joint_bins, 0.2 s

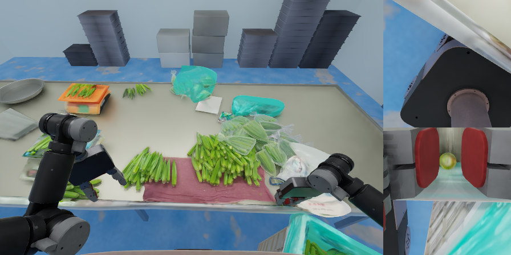R joints -82 70 -125 97 18 -88 -145, 373 -437 13, 7 0 -100, -3 -100 -1, 22. L joints -116 -107 103 -94 11 123 -47, 384 376 136, -1 0 -100, 53 -85 -1, 106. Torso joints 206. Base. Head 0 47. Camera 77 2 864, 69 1 -73, 1 -100 -1

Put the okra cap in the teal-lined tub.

128 128 128 127 128 129 128 79 128 128 128 128 128 128 128 255 128 128 128 128 128 128
